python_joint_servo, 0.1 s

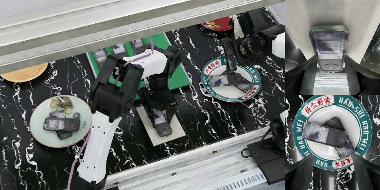R joints 7 66 45 -35 3 6, 267 -277 118, 56 0 -83, 1 -100 1, 64. L joints -51 123 88 -59 1 -51, 209 10 23, -5 3 -100, 1 -100 -3, 47. Camera -522 323 1198, 57 -20 -80, -33 -94 0
right.servo_j([0.129, 1.154, 0.786, -0.616, 0.058, 0.099])
right.gripper.move(0.064)
left.servo_j([-0.883, 2.141, 1.544, -1.033, 0.022, -0.888])
left.gripper.move(0.047)

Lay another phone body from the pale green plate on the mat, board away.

left.servo_j([-0.884, 2.138, 1.549, -1.017, 0.011, -0.896])
left.gripper.move(0.000)
